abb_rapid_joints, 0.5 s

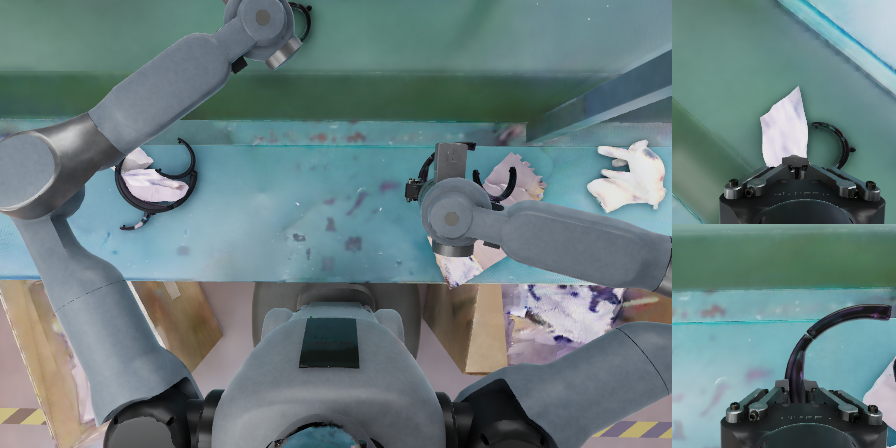R joints -139 -33 92 132 157 -9 70, 324 -176 115, 17 -1 -99, -4 -100 0, 14. L joints 154 61 -116 -80 -159 -6 -78, 616 133 125, 30 12 -95, 63 -77 10, 0. Camera 286 -14 1066, -4 1 -100, 0 -100 -1
T_ROB_R: MoveAbsJ [-138.8,-33.3,91.6,132.2,156.7,-8.5,69.6], vmax, fine, tool0;
T_ROB_R: g_MoveTo 14.0;
T_ROB_L: MoveAbsJ [154.3,61.2,-115.8,-79.7,-158.8,-5.5,-77.9], vmax, fine, tool0;
T_ROB_L: g_MoveTo 0.0;

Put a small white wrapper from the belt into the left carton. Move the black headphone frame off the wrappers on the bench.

T_ROB_R: g_MoveTo 0.0;
T_ROB_L: g_MoveTo 80.3;
